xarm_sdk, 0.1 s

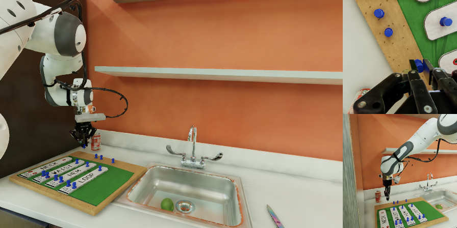R 614 317 206, 1 1 -100, -90 44 -1, 12. Camera -78 -368 532, 95 28 -16, 29 -96 5
arm.set_servo_cartesian([614.4, 317.5, 206.0, -179.6, 0.8, -116.3])
arm.set_gripper_position(124)

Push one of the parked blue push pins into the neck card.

arm.set_servo_cartesian([574.9, 348.5, 209.1, -180.0, 0.2, -116.5])
arm.set_gripper_position(3)
